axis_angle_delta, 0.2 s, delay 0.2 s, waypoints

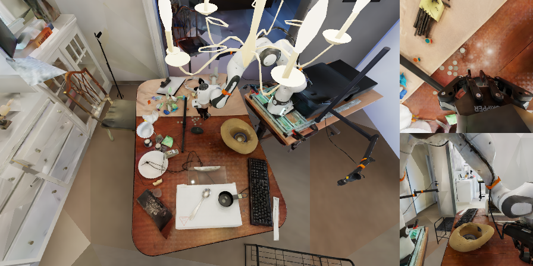R 583 -201 84, -2 -1 -100, -39 92 0, 32. Camera 991 578 1195, -24 -49 -84, -90 43 0

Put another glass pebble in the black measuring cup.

position: 2.0 -0.6 -2.3; rotation: 0.15 -0.45 0.88 1.8; gripper: 3.2
